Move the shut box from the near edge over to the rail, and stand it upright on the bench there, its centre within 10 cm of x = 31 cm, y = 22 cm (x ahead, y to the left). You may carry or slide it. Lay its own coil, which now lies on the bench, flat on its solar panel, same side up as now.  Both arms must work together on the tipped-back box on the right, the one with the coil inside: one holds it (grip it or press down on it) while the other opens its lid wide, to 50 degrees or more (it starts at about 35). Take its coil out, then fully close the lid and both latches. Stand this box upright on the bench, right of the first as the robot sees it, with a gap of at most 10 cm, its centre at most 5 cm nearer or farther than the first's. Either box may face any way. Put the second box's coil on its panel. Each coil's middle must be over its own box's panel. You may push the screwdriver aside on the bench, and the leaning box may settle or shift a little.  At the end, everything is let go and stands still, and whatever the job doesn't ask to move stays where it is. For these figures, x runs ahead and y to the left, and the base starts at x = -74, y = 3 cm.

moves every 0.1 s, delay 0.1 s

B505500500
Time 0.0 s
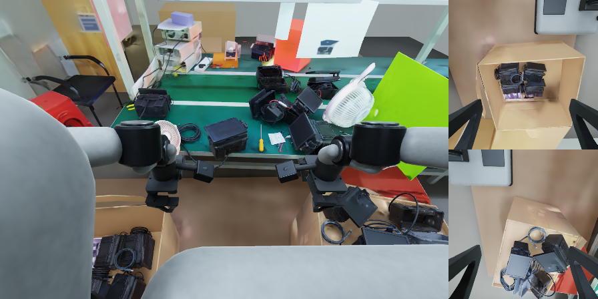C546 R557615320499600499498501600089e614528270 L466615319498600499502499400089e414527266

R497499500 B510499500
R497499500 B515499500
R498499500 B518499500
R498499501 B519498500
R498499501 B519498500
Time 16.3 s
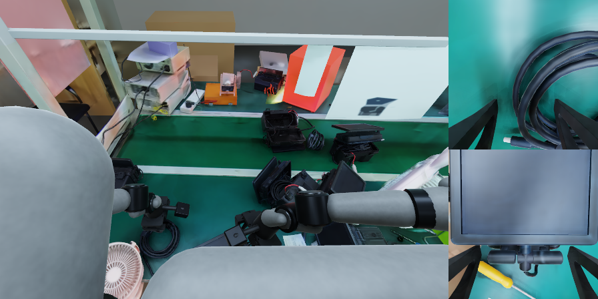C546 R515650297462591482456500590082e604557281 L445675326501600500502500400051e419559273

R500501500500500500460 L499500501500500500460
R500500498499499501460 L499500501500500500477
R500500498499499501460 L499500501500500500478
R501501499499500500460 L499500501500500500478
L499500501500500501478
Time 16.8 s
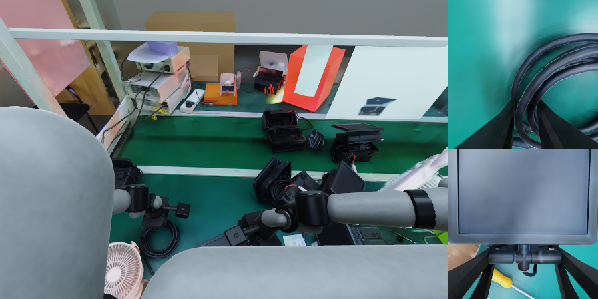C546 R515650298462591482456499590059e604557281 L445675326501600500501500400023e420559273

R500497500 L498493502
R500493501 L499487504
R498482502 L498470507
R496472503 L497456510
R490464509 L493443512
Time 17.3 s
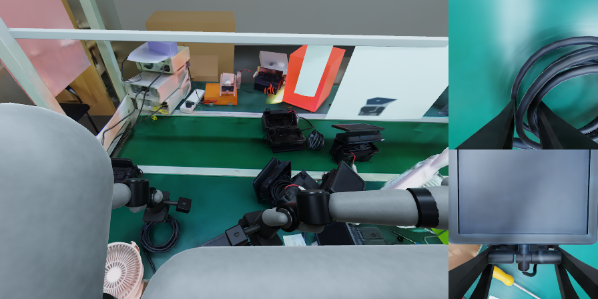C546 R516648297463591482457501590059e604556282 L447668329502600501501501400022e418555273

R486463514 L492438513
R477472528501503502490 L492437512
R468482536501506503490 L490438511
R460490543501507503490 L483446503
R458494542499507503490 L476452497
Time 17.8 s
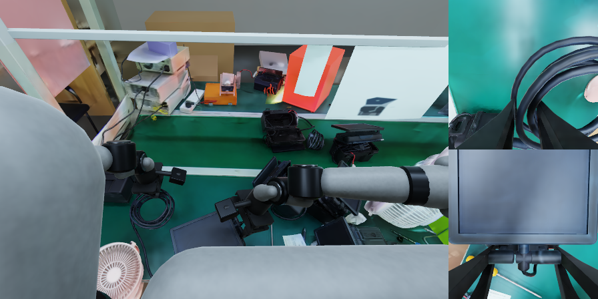C546 R508637310462591485463499593059e600555287 L445639335501600502500502400022e414536269

R454494543499507503490 L471460492
R454494544499507504490 L471465491
R453492544500507504490 L477475491
R455492545500507503490 L483482492
R454491545500507503490 L493491494
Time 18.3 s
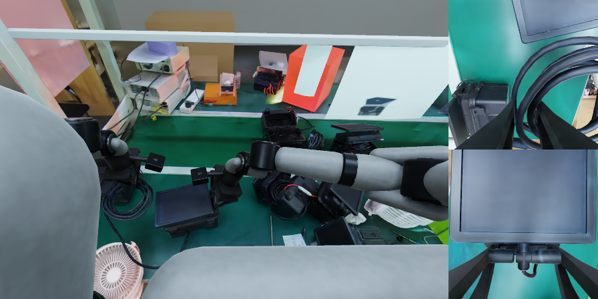C546 R490639333459591490478500597059e582565297 L433623333500600501501501400022e412523261

R452490546500507504490 L497495496
R453489546501507504490 L500497497
R454490543501506504490 L500498497
R461499530501503504490 L500498497
R467507518501501504490 L500498498
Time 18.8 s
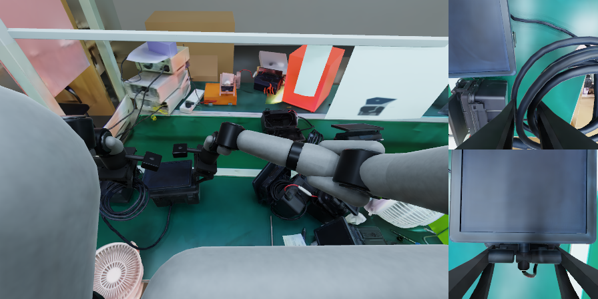C546 R474641355457590496492500600059e560569303 L432622332500600501501501400022e412522259

R482514506500500503490 L499498498
R494517502
R501513502
R503507505
R503505504
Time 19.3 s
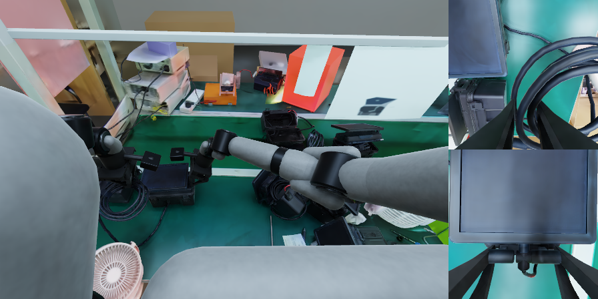C546 R470649357455589495492502600059e551571303 L431621331500600500502500400022e412521259

R503504503
R502503503
R501502503
R502502503
R502502503
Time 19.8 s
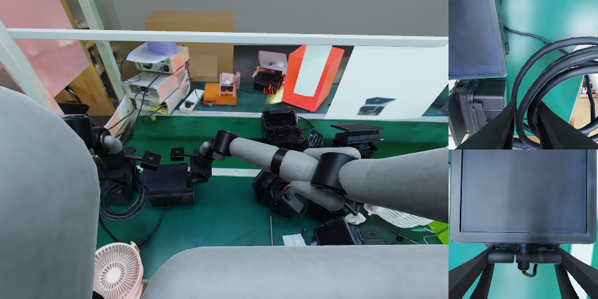C546 R470650358453588495491501600059e551572303 L432621331500600500502500400022e412521259

R502502503
R502502502
R502502502
R502502503
R502502503501501500528
R502502502501501500528
R502502502501500500524
R500499502501500500505
R500499502
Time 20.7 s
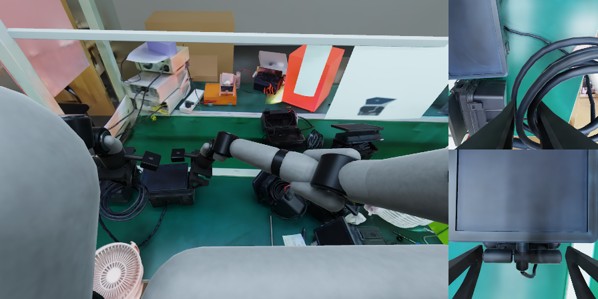C546 R470651358453588496492500600084e552572302 L432621331500600500502500400022e412521259

R500499502
hold
R501498501
R502498500
R506490500
R509481500
R519470500 L501500502
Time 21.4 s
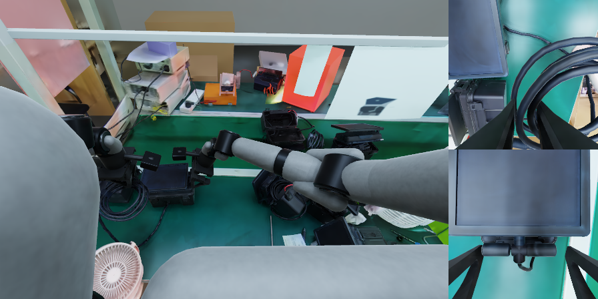C546 R472648359453588497492499600084e555571302 L432621331500600500502500400022e412522259

R527467497500499499500 L502501503
R544476492502493496500 L507504512
R554487487505488493500 L511506521499499501490
R564494481506486491500 L519509534
R568494479507485491500 L523513539
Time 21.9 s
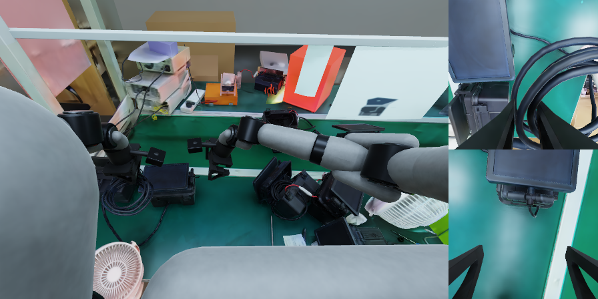C546 R489636356458591498481493598084e574563302 L434622337500600499502499400022e413525264

R571492480508484490500 L528516543
R572492482509484490500 L529516543
R570492481508484490500 L529515543
R570492481508484490500 L529515543
R570492481508484491500 L524516535
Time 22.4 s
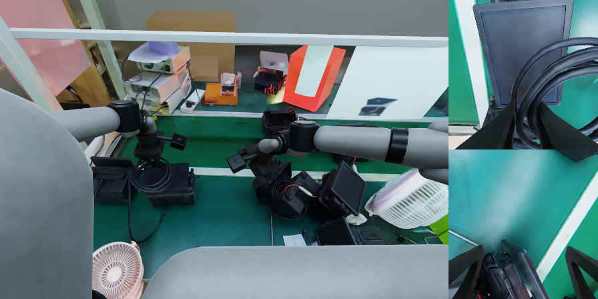C546 R522632346472596502452485587084e597546292 L445628358499600499502499400022e420538280

R570491480508484491500 L520518526
R567491481508486491500 L514522513
R561491482508486492500 L508523506
R547493486506489494500 L504521502
R535495489504493495500 L501518502
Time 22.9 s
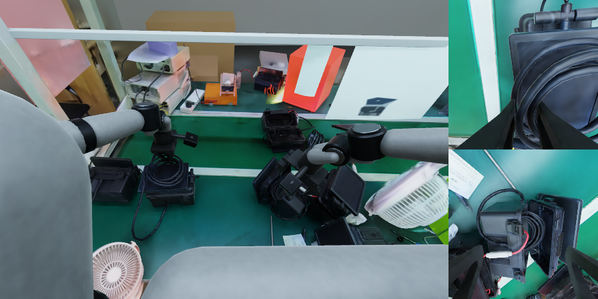C546 R555628338485598510429482568084e610530277 L450637367499600498502498400022e428548289

R516497493502496498500 L502512503
R503498495 L502508503
R499499498 L502504504
R498499498 L501502504
R497499498 L501501503
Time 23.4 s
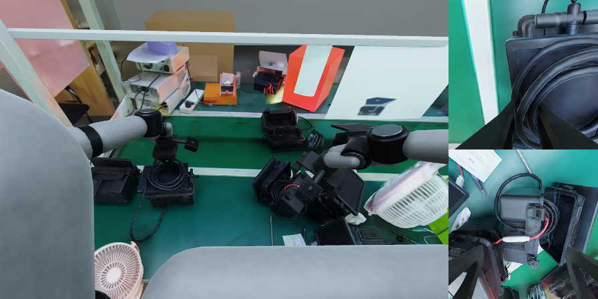C546 R562627336488599512425483564084e612526272 L451641366499600498502498400022e430550290

R497499499 L501501503
R497500498 L500502503
R497500498 L500502503
R498500498 L501501502
hold
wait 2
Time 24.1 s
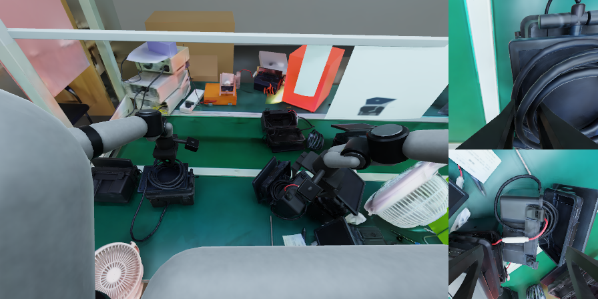C546 R561627336487598512425483564084e612526272 L451641367500600499502499400021e430551290

hold
R499502500500499500460 L500500501500500500535
R499504499500500500460 L500500501500500500535
R500509498500501500460 L500500500500500500530
R501514498500501500460 L499501498500500500509
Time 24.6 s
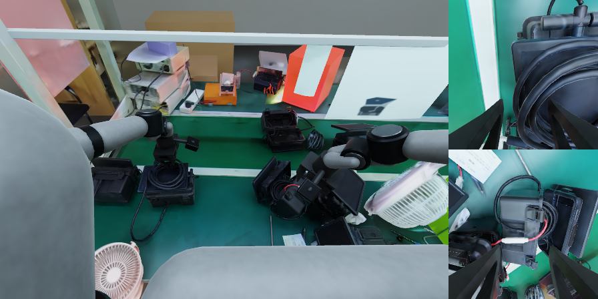C546 R561628336487598512424482563042e612526273 L451641368500600499502499400050e430551290

R499519498500501500467 L499496498
R501522498499502499484 L499492498
R501522498 L499479499
R500522498 L497468499
R500522498500502500500 L506468496499495497485
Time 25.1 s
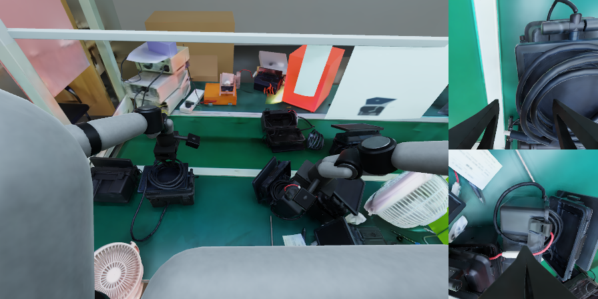C546 R560636334487598511424482563000e611531275 L452636368501600501502501400054e429549289

R501522497 L517476492498491494485
R501522497 L533492485497485489493
R501521499499502499500 L544502483497481485500
R501521499 L549509482498479483500
R501520500 L551511480498479483500
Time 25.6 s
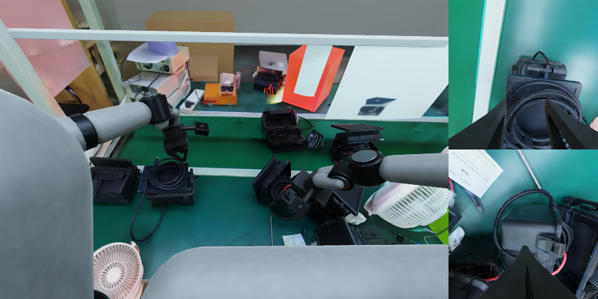C546 R559645333487599511425483564000e610537277 L466629364518598501525496403039e427549287

R502518502 L554510480498479483500
R502516502 L556510480497480482500
R502512501 L556511479497480482500
R502509502 L556512478497480482500
R503505504 L557513477497480482500
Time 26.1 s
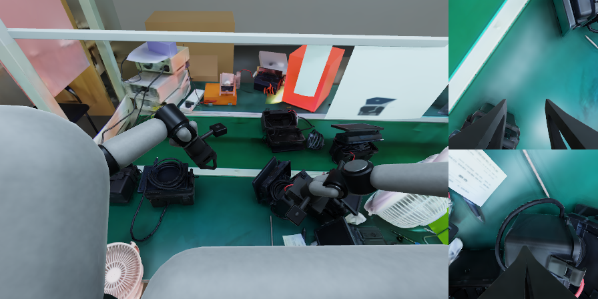C546 R559653331487599510425484564000e609542279 L492632358543589513557484420039e430569282

R503504504 L557512477496480482500
R502502504 L552513481497483484500
R502502503 L547514486498487486500
R502501503 L534516496498493492500
R503501503 L525517504499498496500
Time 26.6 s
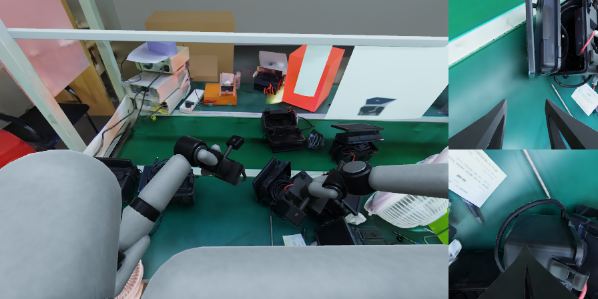C546 R559654332487599510425484564000e609542279 L516639351558577526572465440039e446595271

R502501502 L514513507
R501501502 L511506504
R500500501 L508501501
L505499500
L503498499
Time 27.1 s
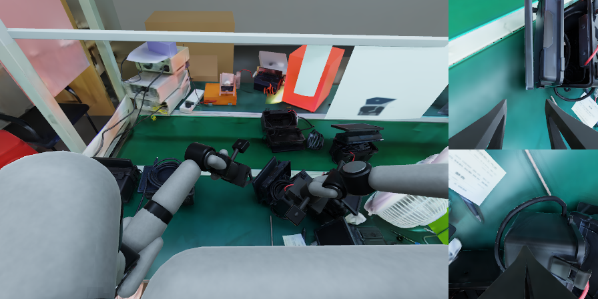C546 R560654332487599510425484565000e609543279 L520643353559576527573465442039e451597271

L503498499
L503498499
L503498499
L503499499
hold
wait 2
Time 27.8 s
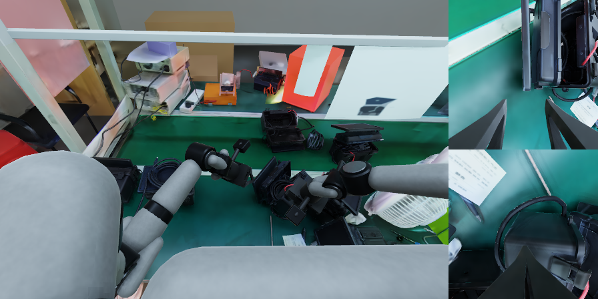C546 R560654332487599510425484565000e609543279 L521643353559576527572464441039e451597272

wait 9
R500500501
R500500500
R500501500
hold
hold
L501502500500500500486
R500500501 L502503501500500500486
L505508501500499500493
L508510502
L511513502
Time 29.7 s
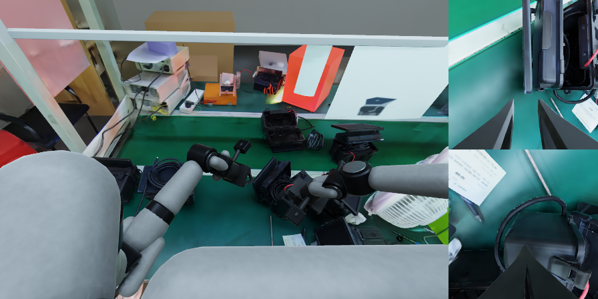C546 R560654332487599510425484565000e609543279 L522645354559576528573464441025e452597272

L510514502
L510513503
L510510504
L509508504
L509507503
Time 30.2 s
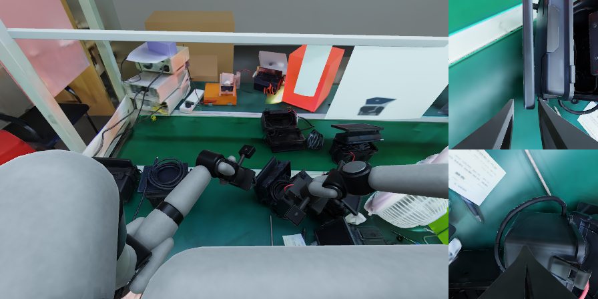C546 R560654332487599510425484565000e609543279 L526652355559576528573464442025e456598273

L506505503
L504502502
L502500501
L502500501
hold
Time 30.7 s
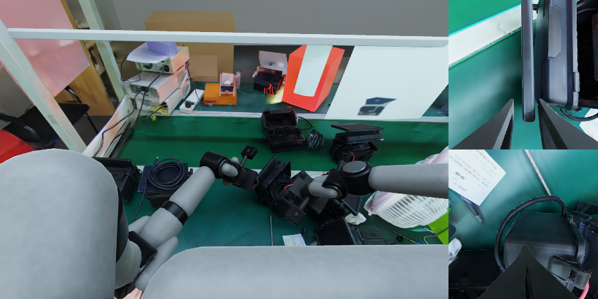C546 R560654332487599510425484565000e609543279 L528654356559576528573464442025e458598274

hold
hold
hold
L501499500500500500475
L500500500500500500475
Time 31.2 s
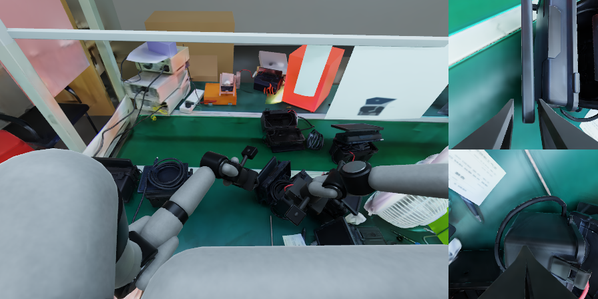C546 R560654332487599510425484565000e609543279 L529654356559576528573464442018e458598275

L500500500500500500489
L499500500500500501490
L499500500500500501490
L499500500500500500490
R501501500
L499501500498500498490
L498503501496500495490
L497505502493500493490
L498506501491500490490
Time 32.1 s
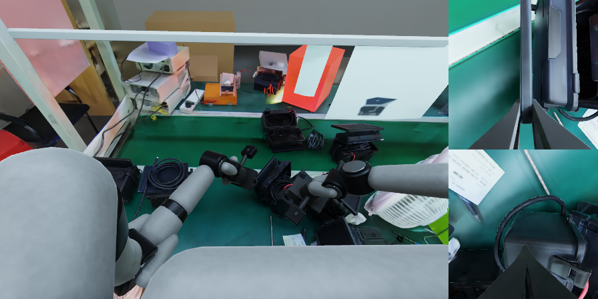C546 R559654333487599511425484565000e609543280 L528654357562574525571460442011e458597276

R501501498 L498506501491500490490
R500501498 L498505500491500490490
R501501498 L497502501491500490490
L496497502493502491490
R501501499 L496492503495503492490
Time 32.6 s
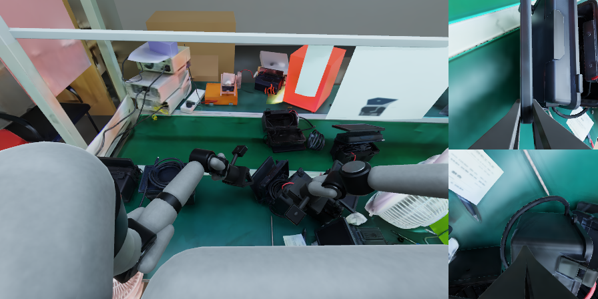C546 R560654333488599511426484565000e609543280 L526656359573567516564443449011e457594280

R501502500 L496487504496503493490
L497482506497502493490
R500502499 L498479507498502493490
L499477508498502493490
R500501499 L501476508498501494490
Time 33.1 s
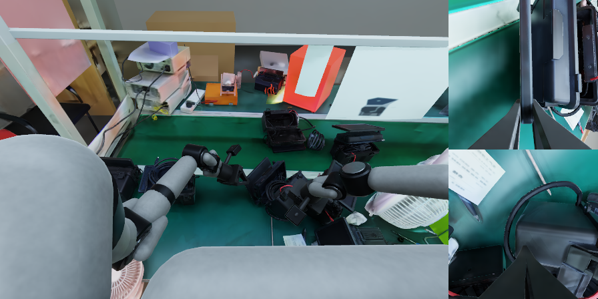C546 R560655333488599511426484565000e609543280 L521655358576564508559436451011e455591283

R500501500 L502477508499501494490
R500501500 L504480507500501494490
R500502499 L505482505500501494490
R499502499 L506485504500500495490
L507487503500500495490
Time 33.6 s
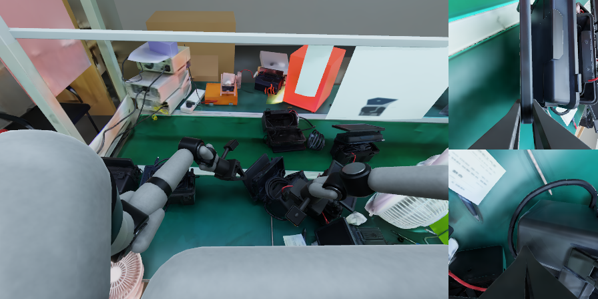C546 R560655333488599511426484565000e609544279 L519652360577563506558434452011e454588285

R499501500 L507487503500500495490
L507487503500500495490
R499501499 L507487503501500495490
R499501500 L507490502501501496490
R500502500 L506493501500501497490
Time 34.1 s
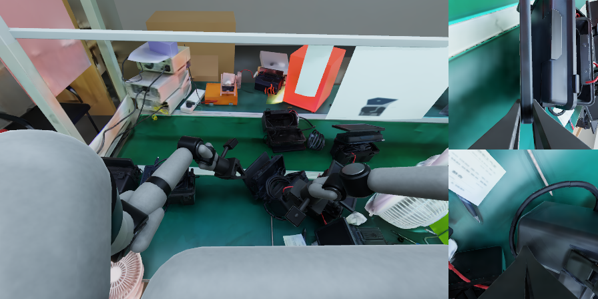C546 R560656332488599511426484565000e609544280 L520650361578562507557433452011e453588285

R499502499 L504497500
L504498499
R499501499 L504498499
L504498499
R500496499 L503498499
R500491499 L503498499
R503477498 L503498499
R503464497
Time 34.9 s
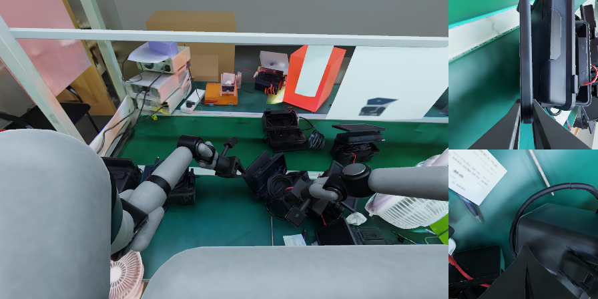C546 R560654332487599511425483564000e609542279 L521648361580560506555432452011e453588286

R504455499 L495499500502502502490
R506453500 L490499499504504504490
R495462504507506505540 L484496500506508506490
R488472508513510511540 L481496498507510508490
R481484508515514514540 L478496496507511509490
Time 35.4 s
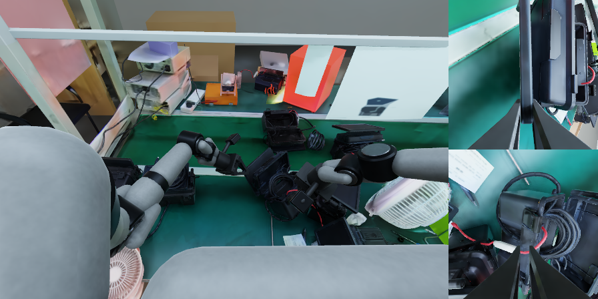C546 R558634334482596520429473565019e612531273 L520644361580560503551435444011e451585287

R476487510516514515527 L478495497508512509490
R475489510515512515513 L479496497508511509490
R477492508513511513505 L481496498508509507490
R485495506508509509500 L483497502507505506490
R487497502504505506500 L481501504505502506490
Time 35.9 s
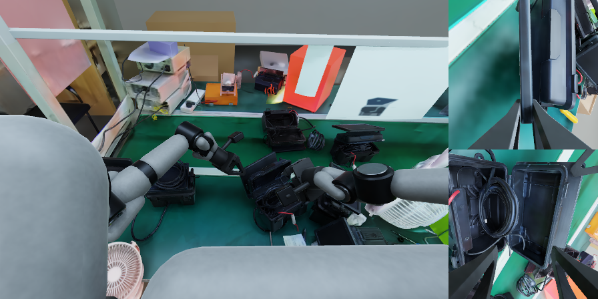C546 R547628340468581550454441566055e614534271 L517640357574567494543445428011e444579288

R494498501502502503500 L483504506503500505490
R498499499 L485505506503499504490
L486506505502499504490
L487506505502499504490
L487506505502499504490
